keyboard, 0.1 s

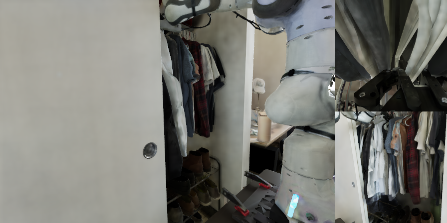R -60 -389 953, -42 37 83, -89 0 -45, 20. Camera 403, 0 12 99, 100 3 0

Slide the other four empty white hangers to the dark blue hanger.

> d2 r2 s3 x19
